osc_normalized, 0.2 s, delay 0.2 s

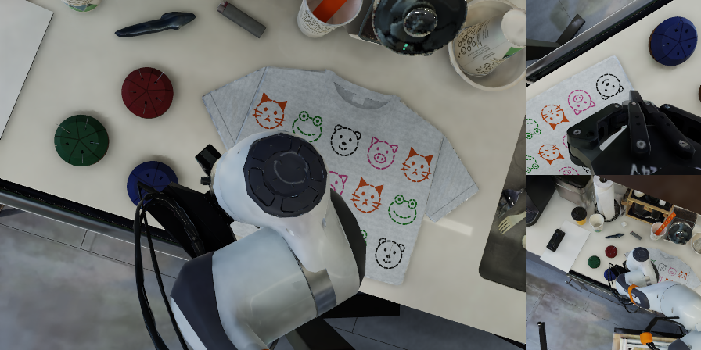R 426 239 255, -5 6 -100, 75 67 0, 2. Camera 439 300 1010, 1 -15 -99, 1 -99 15

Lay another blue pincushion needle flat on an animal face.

[0.003, -0.183, -0.035, -0.024, -0.035, 0.142, 1.00]
